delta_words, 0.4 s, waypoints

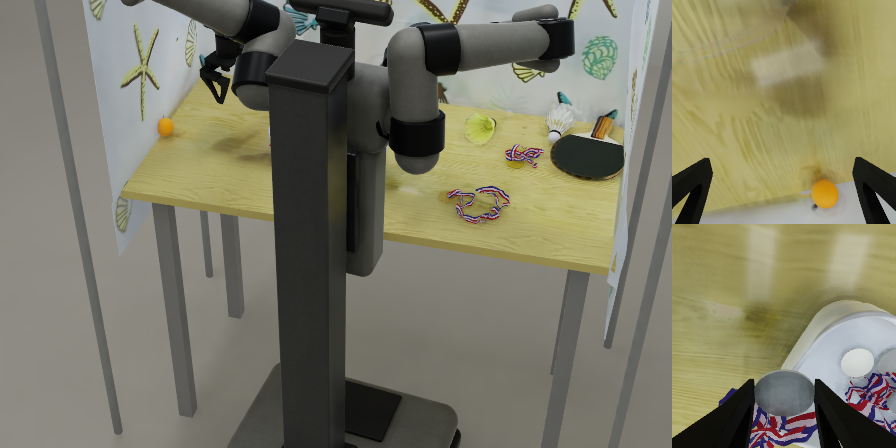R 91 1219 1867, -1 100 1, -99 -1 11, 37. L -225 1198 2034, 0 100 0, -52 0 -86, 89. Base. Camera 1332, 0 61 79, 100 0 0

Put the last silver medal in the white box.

R left 70 down 29 away 31 cw 23 close 12 L right 0 tipaway 0 B500500500
